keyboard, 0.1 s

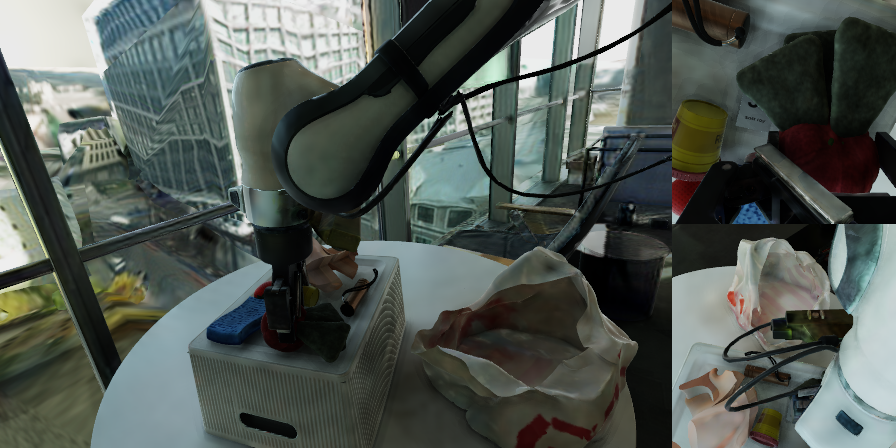R -98 305 446, -8 99 8, -9 8 -99, 69. Camera 498, -4 34 94, 99 11 0

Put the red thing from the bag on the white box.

> r1 z16
